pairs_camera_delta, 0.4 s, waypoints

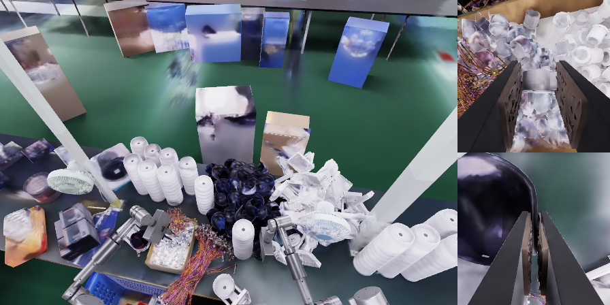R 182 553 1297, -5 76 65, 2 65 -76, 3. L -311 446 1298, 36 62 70, -33 79 -52, 23. Camera 1433, -2 -66 -75

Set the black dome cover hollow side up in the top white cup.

R: position x=-6 y=-47 z=-152 rotation rx=+7.7 ry=+2.9 rz=-3.0 grip=-3 | L: position x=+0 y=+0 z=+0 rotation rx=+0.0 ry=+0.0 rz=+0.0 grip=-6
